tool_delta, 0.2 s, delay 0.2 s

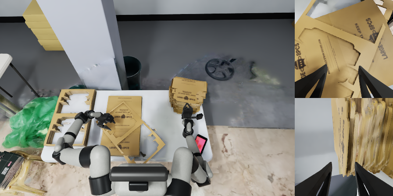R 281 1114 627, 13 24 96, -4 97 -23, 40. L -272 1135 478, 58 77 -25, -39 0 -92, 55. Camera 1260, -1 85 53, 100 1 0

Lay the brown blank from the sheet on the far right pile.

R504492479508495498501 L499511502495489511501
